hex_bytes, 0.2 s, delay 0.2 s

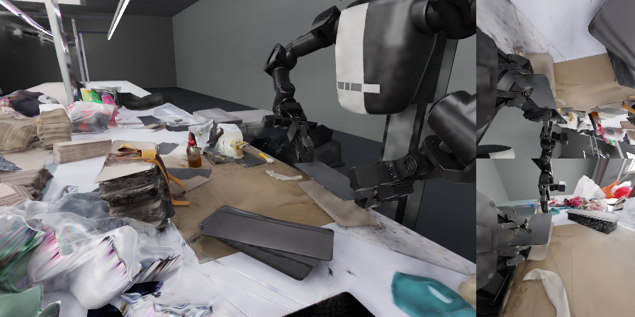R 250 330 933, 17 62 -77, -15 79 60, 34. L 316 331 684, -19 62 76, -15 -78 60, 34. Camera 411, 0 32 95, 100 0 0

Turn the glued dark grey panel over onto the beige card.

7B683889169E8178218007E879885A9557ED80E7FA
